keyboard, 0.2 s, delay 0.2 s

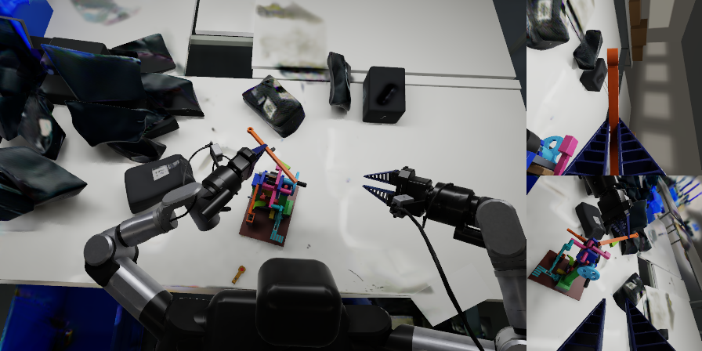R 281 785 303, -78 46 41, 2 -65 76, 25. L 18 894 457, 57 26 78, 18 -97 19, 11. Camera 1298, 2 93 38, 100 -2 0

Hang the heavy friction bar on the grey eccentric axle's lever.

L> a39 r4 w9 i8 q4 j6 x11
